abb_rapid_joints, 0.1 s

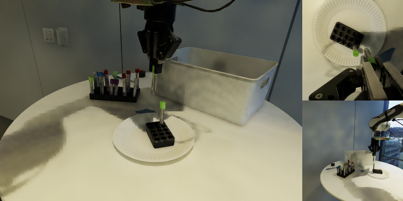R joints -4 -18 -16 -123 -4 104 7, 426 -169 191, -3 3 -100, 43 90 2, 15. Camera -57 -355 346, 83 34 -44, 39 -92 3
MoveAbsJ [-3.9,-17.9,-15.7,-122.6,-4.4,104.2,7.1], vmax, fine, tool0;
g_MoveTo 15.5;

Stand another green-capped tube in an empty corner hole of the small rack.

MoveAbsJ [-6.0,-21.0,-17.8,-127.8,-7.3,108.3,4.5], vmax, fine, tool0;
g_MoveTo 0.0;
